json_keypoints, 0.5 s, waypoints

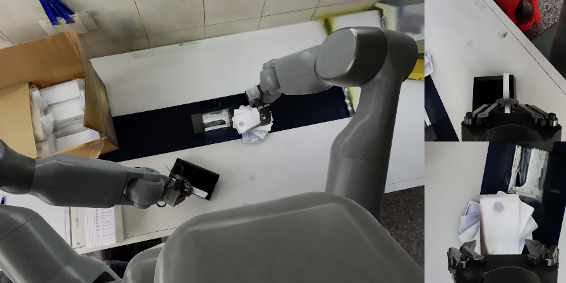R 475 -251 76, -1 4 -100, 98 21 0, 89. L 228 44 120, -1 -40 -92, -81 54 -23, 10. Camera 113 -4 1081, 28 -5 -96, -19 -98 0
{"right": {"points": [476.3, -256.3, 196.3, 422.0, -262.3, 76.4, 528.4, -239.8, 76.4]}, "left": {"points": [228.8, 92.4, 229.6, 215.7, 52.2, 116.3, 239.8, 36.0, 123.2]}}

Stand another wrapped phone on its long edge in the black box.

{"right": {"points": [476.1, -255.2, 182.5, 421.5, -261.3, 62.6, 528.3, -238.7, 62.6]}, "left": {"points": [228.6, 89.1, 208.7, 219.6, 46.0, 96.6, 235.8, 35.2, 101.3]}}
